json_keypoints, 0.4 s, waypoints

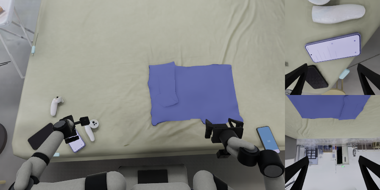R 278 -254 383, 79 0 -62, 0 100 0, 89. L 337 434 101, -1 10 -100, -93 -36 -2, 89. Camera 46 46 1167, 42 0 -91, -4 -100 -2
{"right": {"points": [183.3, -254.3, 457.2, 277.9, -309.0, 383.3, 278.0, -199.6, 383.5]}, "left": {"points": [338.3, 422.6, 220.8, 285.7, 414.5, 100.1, 387.4, 454.1, 102.5]}}

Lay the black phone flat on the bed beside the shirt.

{"right": {"points": [183.3, -254.3, 457.2, 277.9, -308.8, 383.3, 278.0, -199.7, 383.5]}, "left": {"points": [357.3, 576.6, 208.9, 302.7, 561.0, 89.9, 392.4, 623.2, 90.7]}}
